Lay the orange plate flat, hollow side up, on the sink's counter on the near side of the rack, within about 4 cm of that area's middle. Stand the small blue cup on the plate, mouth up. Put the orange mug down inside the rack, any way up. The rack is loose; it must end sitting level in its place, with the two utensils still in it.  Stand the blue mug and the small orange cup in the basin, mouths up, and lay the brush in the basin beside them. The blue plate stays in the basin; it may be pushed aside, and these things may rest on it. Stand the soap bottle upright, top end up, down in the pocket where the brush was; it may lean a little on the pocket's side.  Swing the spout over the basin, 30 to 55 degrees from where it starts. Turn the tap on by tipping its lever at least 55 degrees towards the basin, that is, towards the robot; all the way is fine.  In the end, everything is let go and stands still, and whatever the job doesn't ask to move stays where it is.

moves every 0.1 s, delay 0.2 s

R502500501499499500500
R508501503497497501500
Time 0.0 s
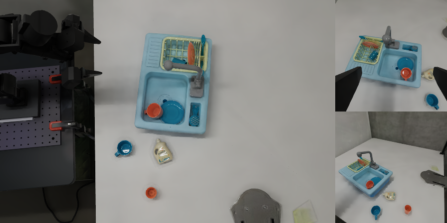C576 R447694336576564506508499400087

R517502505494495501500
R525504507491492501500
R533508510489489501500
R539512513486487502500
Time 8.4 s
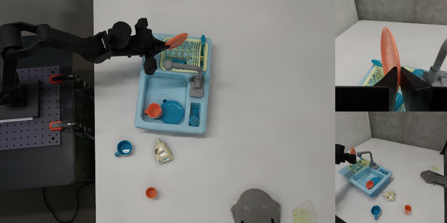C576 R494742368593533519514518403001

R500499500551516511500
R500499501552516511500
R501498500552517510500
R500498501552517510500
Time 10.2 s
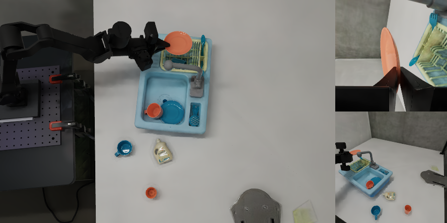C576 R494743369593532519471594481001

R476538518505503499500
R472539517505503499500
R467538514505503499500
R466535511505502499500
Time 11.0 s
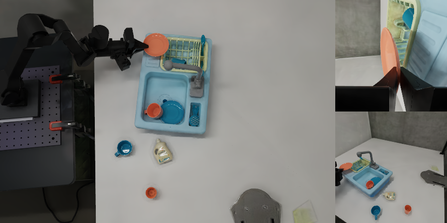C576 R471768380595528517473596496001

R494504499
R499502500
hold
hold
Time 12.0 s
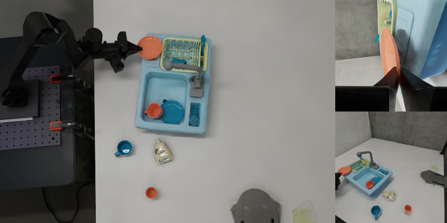C576 R468773380595527517473596498001

R500506501
R500505500
R500504500
R500503500500500500514
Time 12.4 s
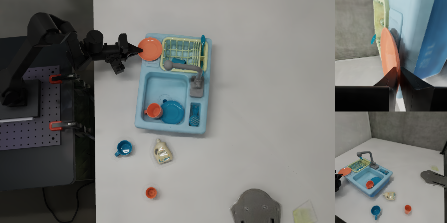C576 R468776380595527517473596498001

R500502500500500500509
R500501500500500500506
R499503499
R499502499
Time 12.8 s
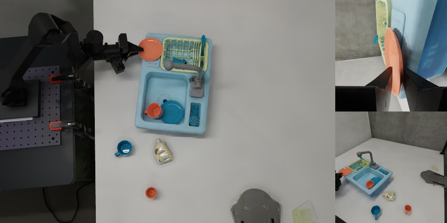C576 R468775380595526516474597499008

R499502500
hold
R494500498
R488499497
R486496498500500500533
R488493499501501499532
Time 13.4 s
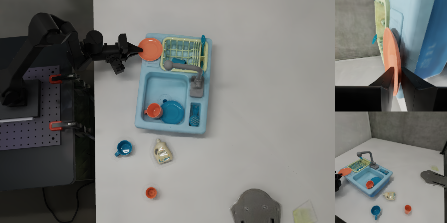C576 R466777379595528517472596497009

R490488498500501501518
R491488498498500504500
R493486499497500506500
R495485500497500507500
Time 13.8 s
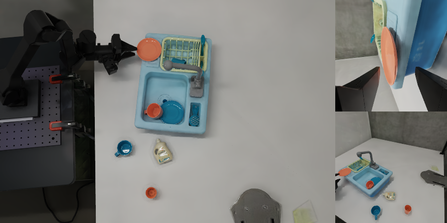C576 R461774378594531516469595496042

R497484500496500508500
R497484499495500510500
R498485499494500513500
R499484500493500516500
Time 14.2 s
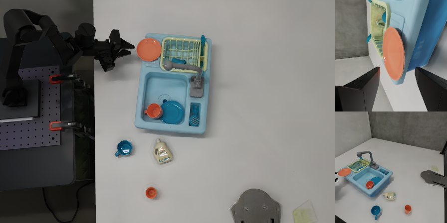C576 R458769378589544514458590489042

R500483501492500517500
R500484500492500517500
R501489500495500509500
R501494500
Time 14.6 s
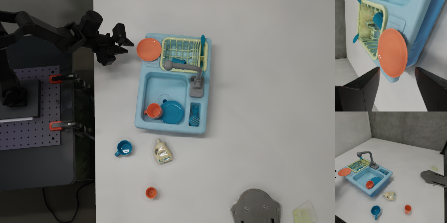C576 R458764378576565507437575480042

R501496501
R501497501
R501497501
R502496500
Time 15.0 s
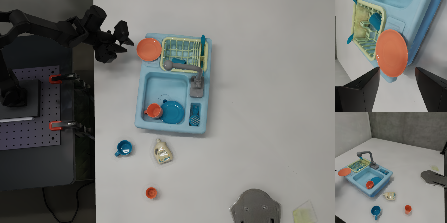C576 R458763377574567506435573479042

R501497501
R501498501
hold
hold
hold
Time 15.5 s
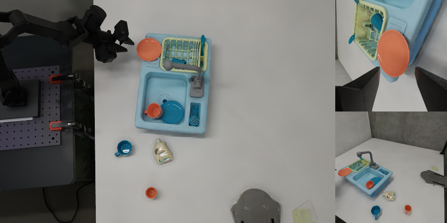C576 R458763378574566506436574479042

hold
R502500500
R507501501496499501500
R513501502492496501500
R520502503488493501500
R526502503485491502500
R530504503482490503500
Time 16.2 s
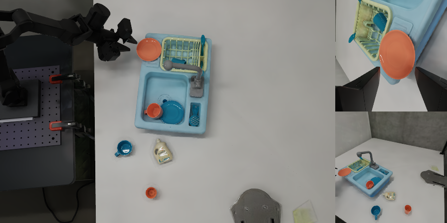C576 R463763378574568504437571469042

R533504502480489503500
R535506500478487504500
R536506498477486505500
R535508497477485506500
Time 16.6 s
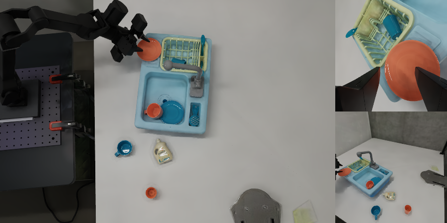C576 R476765379570571497441556442042

R534508496477485506500
R532508493478485506500
R529509491479486507500
R526509491481486507500
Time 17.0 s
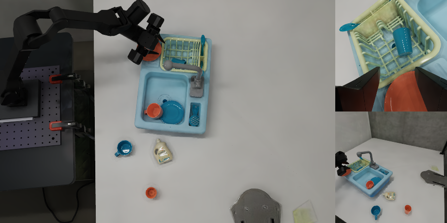C576 R490768377565575489453529417042

R522508490483487507500
R518508491486488506500
R514507492488491505500
R510505494491494504500
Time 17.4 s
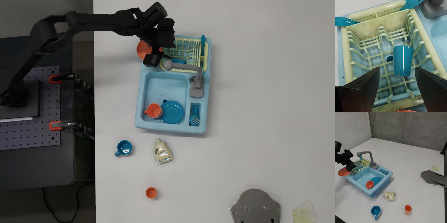C576 R499771373561578483468504405042

R505504496495496503500
R502502499
hold
hold
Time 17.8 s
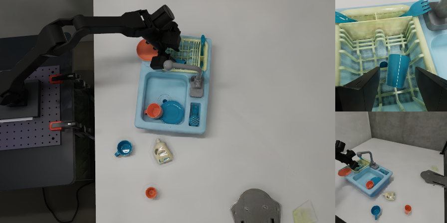C576 R502773372559579481474496403042

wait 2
R501506499
R502510497
R504513496
R506513497
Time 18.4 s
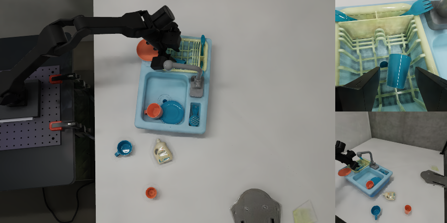C576 R502775371559579481474496404042

R507511497
R507510498
R506507499
R506506499
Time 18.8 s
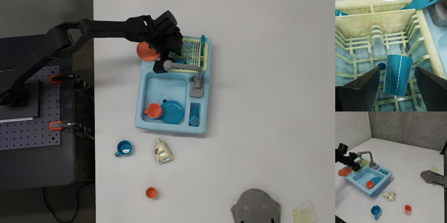C576 R504780370559579481474496404042

R504504499
R503504499
R503501501
R503500504
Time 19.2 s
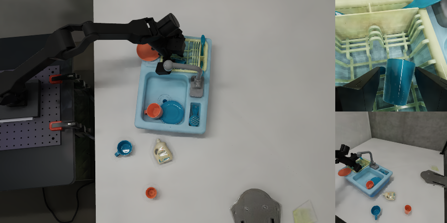C576 R506781370559579481474496404042

R503500506
R503500506
R503500505
R503500505
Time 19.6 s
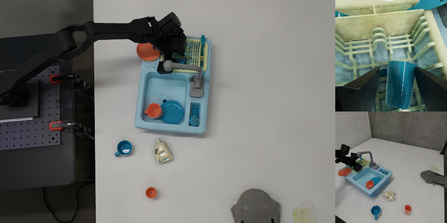C576 R507782372559579481474496403042

R504500505
R504500506
R498497504
R493492503
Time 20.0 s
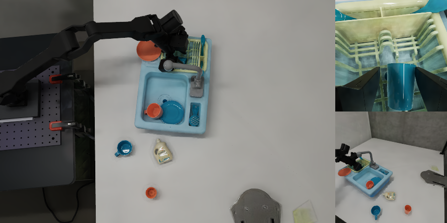C576 R509782374559579481474496403042

R489492501500495504500
R489491499501491507500
R492495497501491507500
R494498497500493505500
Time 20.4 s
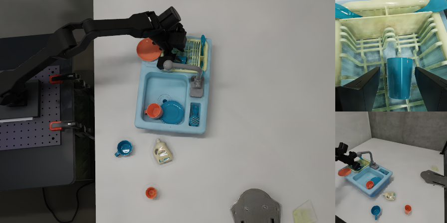C576 R505779375556582485480496402042

R495498499500495504500
R495498500500495504500
R496497499500495504500
R497497498500495503500
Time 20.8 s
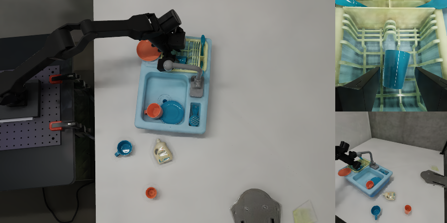C576 R503778374551585490489495401042

R497498498500495503500
R496498499501496504500
R495499499501495504500
R496498499500495504500
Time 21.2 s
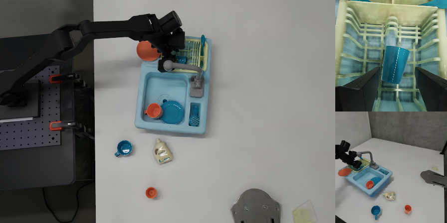C576 R502777373547588494496496400042

R496498499500495504500
R496497498500495504500
R497499500500497502500
hold
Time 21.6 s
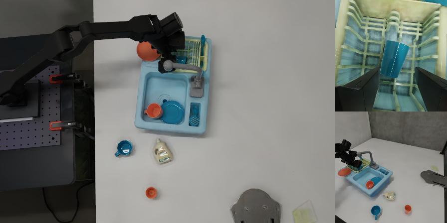C576 R500776373543590498502496400042

hold
hold
hold
hold
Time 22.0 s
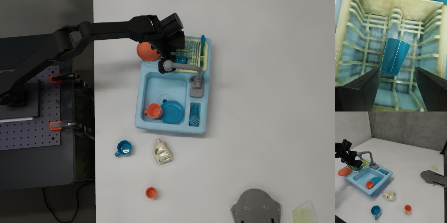C576 R500776373542591498504496400042

hold
R501500500502507498500
R501500502503513497500
R501500503504517496500
R502499504504517495500
R503503502503514496500
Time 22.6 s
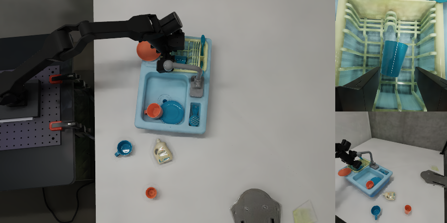C576 R500776373545589494489499401042

R503505502503511497500
R505507500502506498500
R507509499
R507511499
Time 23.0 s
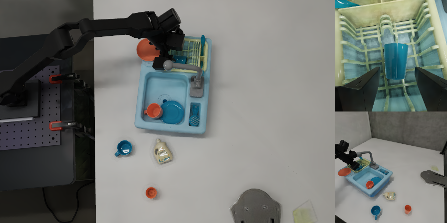C576 R502777374548587490473504404042

R507511499
R506510498
R506509499
R504509499
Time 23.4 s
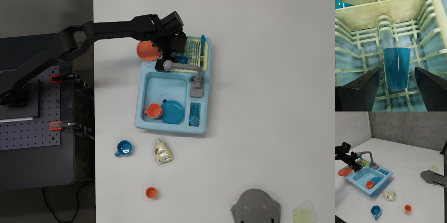C576 R504782374548587490473504404042

R504506499
R503505500
R503504501
R501503500500500500495
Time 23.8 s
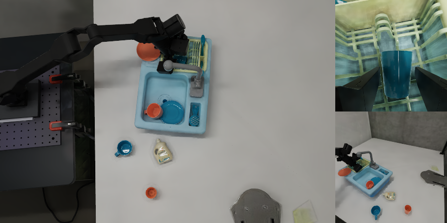C576 R506784373548587490473504404042

R500501500500500500495
R500501499500500500495
R500500500500500500495
R500500500500500500495
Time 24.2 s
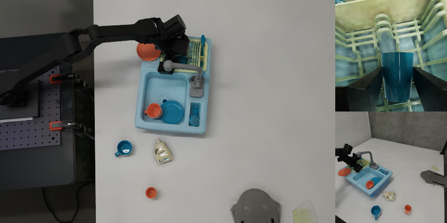C576 R506785373548587490473504404036

R500500500500500500495
R500500500500500500495
R500500500500500500495
R499495500500500500508
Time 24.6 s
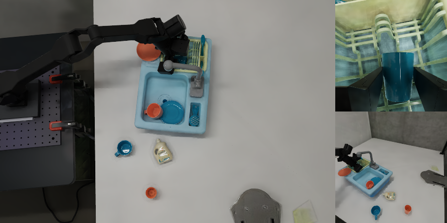C576 R506785373548587490473504404034

R498489501
R497487501
R497486501
R497487500
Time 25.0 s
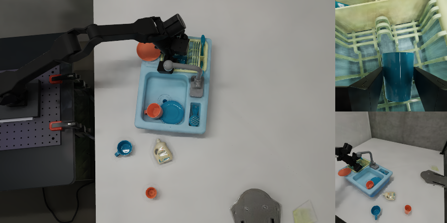C576 R505782373548587490473504404034

R497487500
R497486500
R498486500
R499486501501500496500
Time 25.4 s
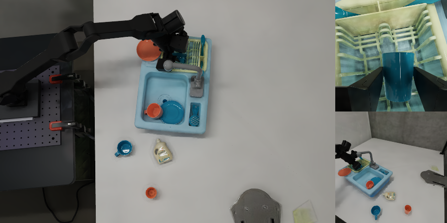C576 R504776374548587490473504404034

R500486500502500492500
R500487500503500491500
R500486500503500491500
R500485500503500491500
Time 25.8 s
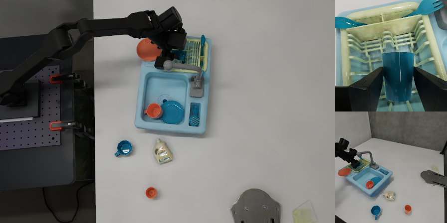C576 R504771374555583492474508404034

R500486500503500491500
R501491500501500495500
R500497500
hold
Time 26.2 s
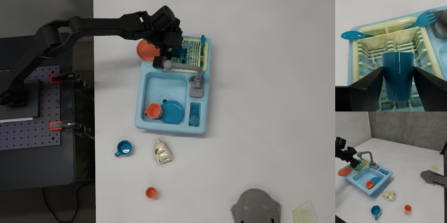C576 R505766374564577495475514404034

hold
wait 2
R497499501500498500500
R486500504498492503500
R473499509495484505500
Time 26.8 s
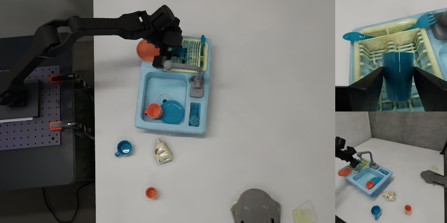C576 R504766374564577494475514404034

R460500512493478507500
R452500511492474508500
R448501508492473508500
R450501507494475507500
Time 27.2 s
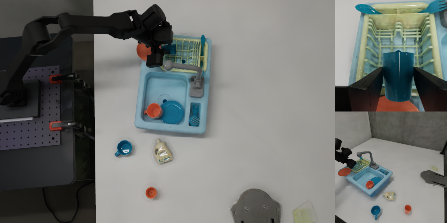C576 R489766378556583505502505400034

R459502505496480505500
R474502503498488503500
R489500501499495501500
R498500500
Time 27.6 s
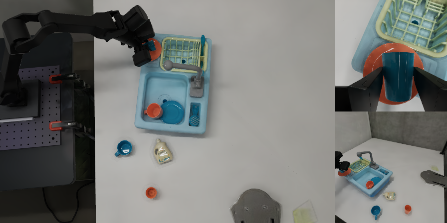C576 R473766380547587515530500405034

hold
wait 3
R501503501
R503507501500501500500
R502509501
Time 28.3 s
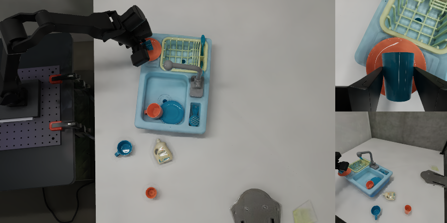C576 R473766380547587515530500405034

R501509501
R501508500
R500507500
R500506499
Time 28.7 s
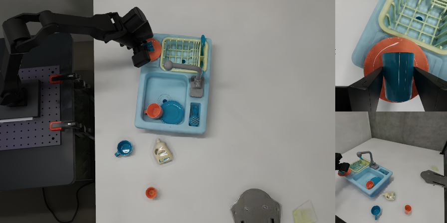C576 R473769380547587515530500405034

R500504499
R499502500500500501514
R499502500500500501509
hold
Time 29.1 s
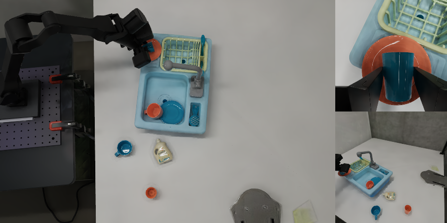C576 R473770380547587515530500405040

hold
R500501500500501500505
hold
hold
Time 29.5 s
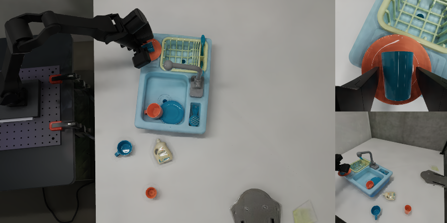C576 R473771380546587515530500405043

hold
R499502499498500507500
R498503499495500514500
R497503499494499518500
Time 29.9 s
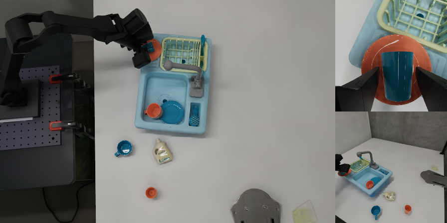C576 R474771380545588514529500404043

R497502499495499518500
R497502499495500518500
R497503499494500518500
R496503499494499518500
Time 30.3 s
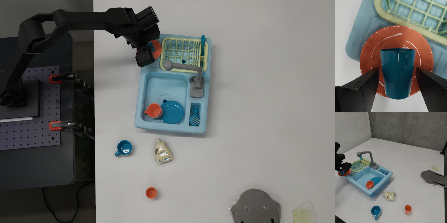C576 R472772379520598507530500404043

R496503499494499518500
R498501500497500510495
R500500500499500503495
R501501501500500500495
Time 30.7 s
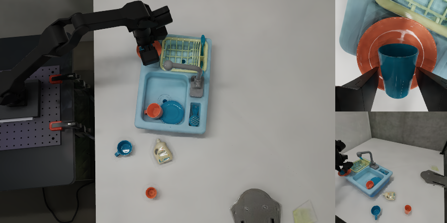C576 R471773379498600499530500405039

R500499500500500500495
R500500500500500500495
R500500500500500500495
R500500500500500500495
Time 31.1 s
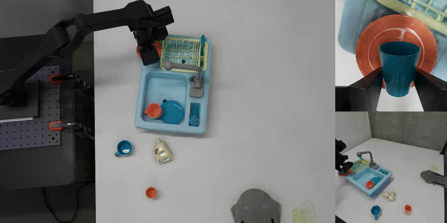C576 R471773379498600499530500405034

R500500500500500500495
R501497500502500495508
R502494501503500490500
R504494502505500485500
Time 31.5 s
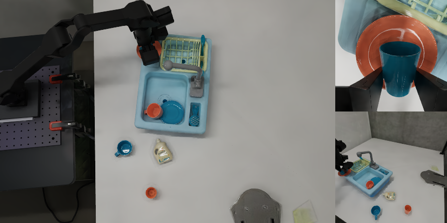C576 R471773379500600500530500405033

R505494502506500483500
R505496501506500482500
R504495501506500482500
R504496501506500482500
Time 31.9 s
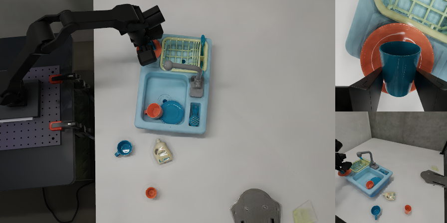C576 R473771380522597508531501405033

R504496501506500481500
R504497501506500481500
R503498501506500482500
R502497501506500482500
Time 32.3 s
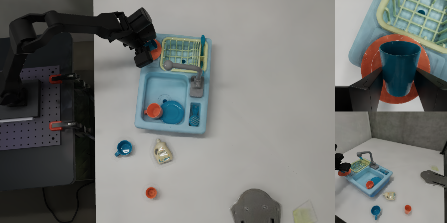C576 R474770380546587515531501405033

R502497501506500482500
R503497501506500481500
R502497501506500481500
R502497500506501481500
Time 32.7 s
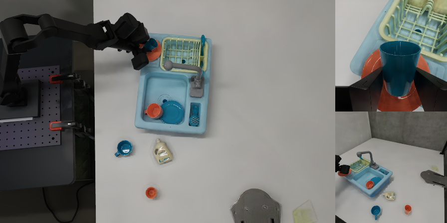C576 R475769380566572522531501405033

R501498500506500482500
R501497501506500482500
R500496501506500482500
R500497500505501482500
